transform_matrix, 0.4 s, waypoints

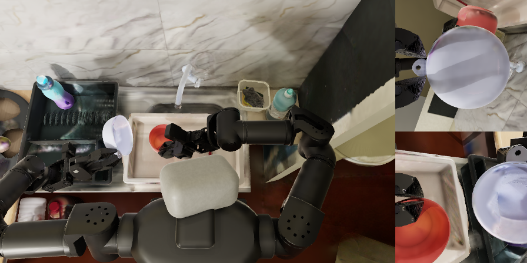R 299 149 133, 3 72 -70, 98 -14 -10, 4. L 258 287 249, 34 -93 14, 31 25 92, 32. Camera 28 -10 1215, 31 1 -95, 1 -100 -1
right matrix: 0.173 0.985 0.029 0.299 0.682 -0.141 0.717 0.149 0.710 -0.104 -0.696 0.133; gripper: 0.004
left matrix: 0.888 0.309 0.340 0.258 0.269 0.249 -0.930 0.287 -0.372 0.918 0.138 0.249; gripper: 0.032

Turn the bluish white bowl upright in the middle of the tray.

right matrix: 0.049 0.999 0.021 0.288 0.761 -0.051 0.646 0.190 0.646 -0.016 -0.763 0.118; gripper: 0.000
left matrix: 0.886 0.312 0.342 0.259 0.266 0.263 -0.927 0.287 -0.379 0.913 0.150 0.251; gripper: 0.019
